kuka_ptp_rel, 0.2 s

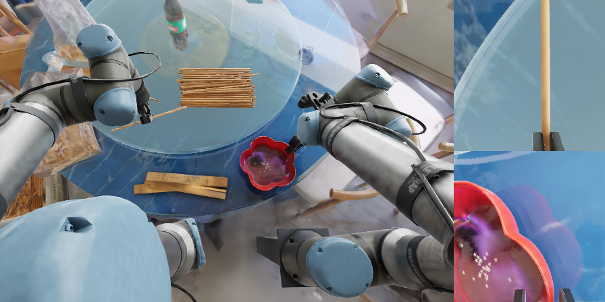R joints -84 -92 -134 -58 116 -26, 330 -232 52, -23 42 -88, 41 -78 -48, 27. L joints -74 -89 -126 -56 89 -94, 430 234 98, 0 0 -100, 94 34 0, 7. Camera 77 0 753, 34 -2 -94, -2 -100 1

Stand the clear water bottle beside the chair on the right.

R: PTP_REL {A1 0.43, A2 2.27, A3 5.28, A4 -4.74, A5 -0.42, A6 -0.88}
R: GRIP(68.6)
L: GRIP(0.0)
